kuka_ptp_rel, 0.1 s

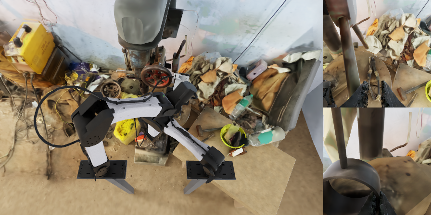R joints 49 180 89 84 54 5, 439 53 353, 99 -10 -7, -10 -99 2, 6. L joints -59 101 68 -8 -37 -28, 329 -108 659, 82 -22 -53, -25 -97 2, 16. Camera -169 -23 1338, 51 0 -86, 1 -100 0

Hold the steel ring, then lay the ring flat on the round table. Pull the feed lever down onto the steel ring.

R: GRIP(0.0)
L: PTP_REL {A1 0.13, A2 0.18, A3 -0.39, A4 0.75, A5 0.21, A6 0.32}
L: GRIP(15.6)
